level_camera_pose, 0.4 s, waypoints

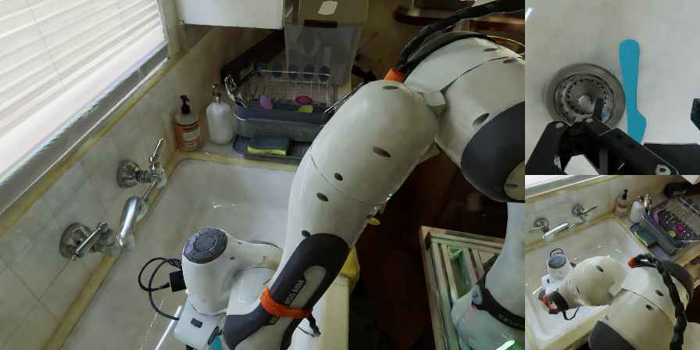R -89 758 305, -1 100 -2, 94 2 34, 82. Camera 828, 0 66 75, 100 0 0
R478689326499600498594502534082

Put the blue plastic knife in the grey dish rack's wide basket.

R476696325500600500591500542082
